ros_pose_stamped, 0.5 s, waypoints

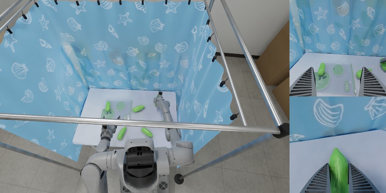R 707 -191 45, 60 -5 -80, -23 -97 -10, 49. L 396 235 308, 90 -4 -43, -3 -100 2, 119. Camera -143 -28 1417, 55 -1 -84, -6 -100 -2
right_pose: {position: {x: 0.7066, y: -0.1914, z: 0.0447}, orientation: {x: -0.940, y: 0.124, z: -0.317, w: 0.013}}
right_gripper: {position: 0.0486}
left_pose: {position: {x: 0.3964, y: 0.2347, z: 0.3075}, orientation: {x: 0.844, y: -0.009, z: 0.536, w: 0.015}}
left_gripper: {position: 0.1191}

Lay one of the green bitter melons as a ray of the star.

right_pose: {position: {x: 0.7105, y: -0.1937, z: 0.0427}, orientation: {x: -0.937, y: 0.124, z: -0.325, w: 0.010}}
right_gripper: {position: 0.0716}
